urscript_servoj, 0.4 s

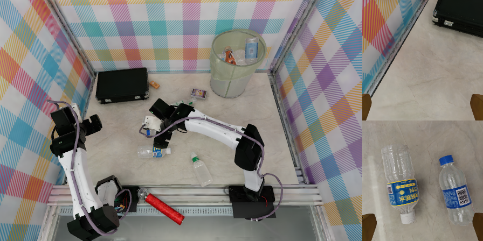R joints 59 111 101 -54 -6 -24, 232 107 169, 13 43 -89, 99 -14 8, 90. L joints 25 50 59 -53 1 0, 235 415 253, 65 30 -70, 42 -91 0, 91. Camera -159 -1 970, 50 1 -87, 0 -100 -2
servoj([1.0231, 1.9345, 1.7657, -0.9448, -0.1105, -0.4104]) # right
rq_move(9) # right
servoj([0.4445, 0.8733, 1.0366, -0.9307, 0.0131, 0.0061]) # left
rq_move(4) # left

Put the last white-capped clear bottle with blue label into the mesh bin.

servoj([1.0615, 2.0111, 1.8298, -1.0475, -0.1460, -0.4530]) # right
rq_move(6) # right
rq_move(2) # left
